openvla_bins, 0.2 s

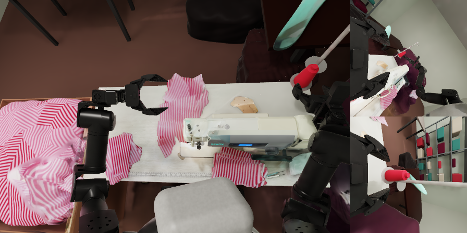R 561 -135 850, 20 -66 72, 98 12 -16, 92. L -19 -82 764, 100 -2 5, 1 99 15, 92. Camera 1072, -13 -34 -93

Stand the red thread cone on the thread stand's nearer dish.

123 136 115 132 129 127 253 128 128 128 128 128 128 255
